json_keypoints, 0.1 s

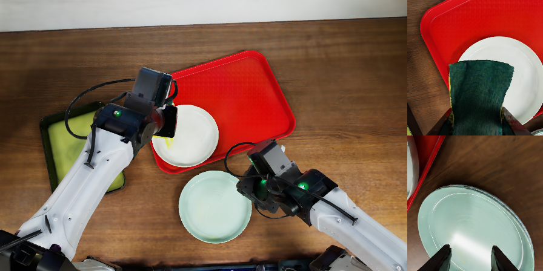R 199 -77 96, 22 34 -91, -52 -75 -41, 31. L 355 116 183, 48 -8 -87, -16 -99 0, 35. Camera 26 25 889, 37 -1 -93, -4 -100 0
{"right": {"points": [172.4, -118.3, 206.0, 212.4, -58.4, 106.7, 185.9, -96.5, 86.0]}, "left": {"points": [297.6, 125.4, 287.9, 350.4, 88.5, 183.0, 359.5, 142.8, 182.9]}}

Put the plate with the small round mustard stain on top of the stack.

{"right": {"points": [253.5, -97.3, 206.6, 279.1, -36.3, 103.3, 260.9, -80.2, 85.3]}, "left": {"points": [297.6, 125.4, 287.7, 350.8, 91.5, 182.7, 358.9, 139.9, 182.6]}}
